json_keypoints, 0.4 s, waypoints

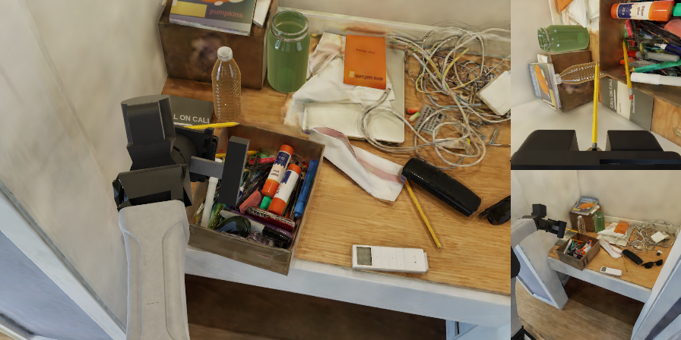R 573 254 220, 79 7 -60, -61 3 -79, 5. Camera 165 6 816, 52 13 -84, 25 -97 0
{"arm": {"points": [477.4, 246.5, 293.0, 580.1, 254.0, 230.2, 565.2, 254.8, 210.7]}}

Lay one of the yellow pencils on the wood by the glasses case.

{"arm": {"points": [470.9, 241.5, 307.8, 573.7, 246.1, 245.2, 561.9, 247.3, 229.1]}}
